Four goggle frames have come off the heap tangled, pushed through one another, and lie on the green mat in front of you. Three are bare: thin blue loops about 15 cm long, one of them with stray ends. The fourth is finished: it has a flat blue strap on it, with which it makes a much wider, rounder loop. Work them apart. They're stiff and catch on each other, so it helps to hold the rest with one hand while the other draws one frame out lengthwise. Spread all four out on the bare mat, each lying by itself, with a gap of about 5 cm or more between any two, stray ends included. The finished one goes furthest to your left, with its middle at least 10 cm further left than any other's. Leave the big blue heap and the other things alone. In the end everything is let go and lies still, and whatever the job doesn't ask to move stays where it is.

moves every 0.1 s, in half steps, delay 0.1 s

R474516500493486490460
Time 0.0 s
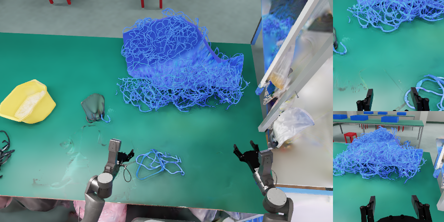C560 R590744352478526594597500523070e596762219 L453780359518558579598500478071e413767236

R446532499485472481460
R430544498483466477462
R426544500483464477481
R422548499483464477492
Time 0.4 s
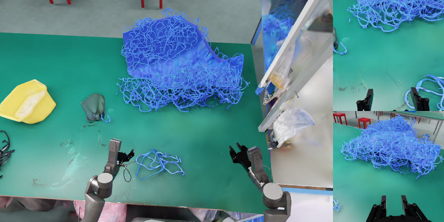C560 R581749352467536587592492538029e603758220 L453780359518558579598500478071e413767236

R424546501482466475500
R422546499482466475500
R424542501482464475500
R424542501483464477500
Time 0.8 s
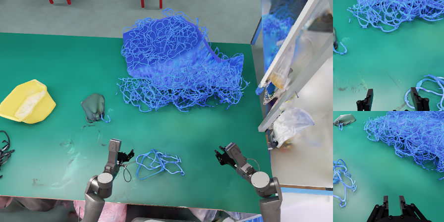C560 R563761351453555569575485564021e614749231 L453780359518558579598500478071e413767236

R426540504485466477500
R426540502485466477500
R424538503485464477500
R422536505487464477500
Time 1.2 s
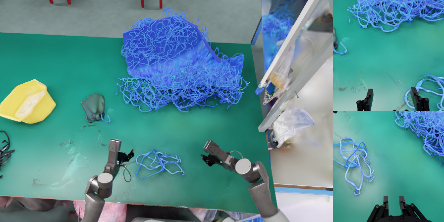C560 R548771350448571547554484583021e617743248 L453780359518558579598500478071e413767236

R420536507487466479500
R420536505485466479500
R420538505483466477500
R420536505485464477500
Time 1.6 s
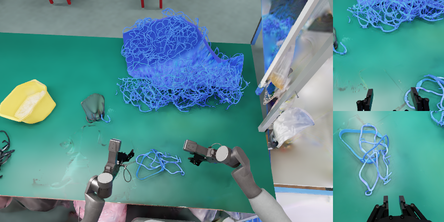C560 R533780349452584525529488595021e610740268 L453780359518558579598500478071e413767236

R420536505485464479500e438454602
R430534504485466477500e436444596
R444530505484466475500
R468512506493480486500
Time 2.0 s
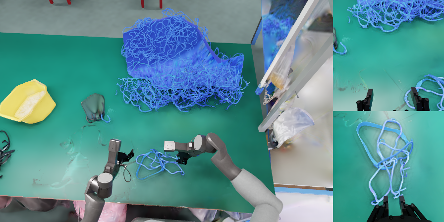C560 R518789349462592503503498600021e599733286 L453780359518558579598500478071e413767236

R488500507500494496500
R502498504
hold
hold
